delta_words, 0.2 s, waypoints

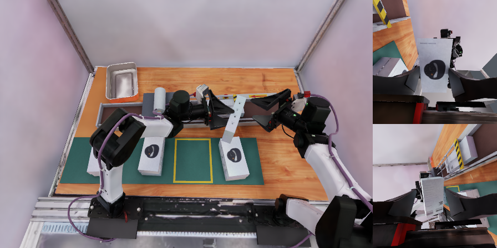R 240 631 432, -56 28 78, 26 95 -16, 85. L 145 654 414, 99 2 13, 2 -100 3, 79. Camera 855, -2 86 51, 100 2 0

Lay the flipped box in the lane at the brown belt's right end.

R left 4 down 2 near 3 tipaway 2 ccw 2 tipleft 1 open 1 L close 12
